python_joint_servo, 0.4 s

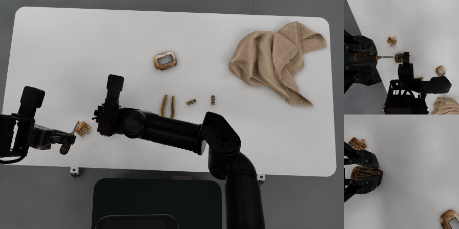R joints -65 -3 93 -74 -137 2 -67, 435 156 25, 25 15 -96, -12 -98 -19, 20. L joints -54 82 -50 -117 142 68 42, 324 246 195, 12 -37 -92, -29 -90 32, 18. Camera 180 -61 1291, 20 0 -98, 2 -100 0
right.servo_j([-1.135, -0.044, 1.618, -1.295, -2.391, 0.033, -1.168])
right.gripper.move(0.020)
left.servo_j([-0.935, 1.437, -0.879, -2.047, 2.478, 1.186, 0.728])
left.gripper.move(0.018)

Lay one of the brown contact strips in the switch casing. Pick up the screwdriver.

right.servo_j([-1.135, -0.042, 1.620, -1.293, -2.399, 0.037, -1.182])
right.gripper.move(0.000)
left.gripper.move(0.000)
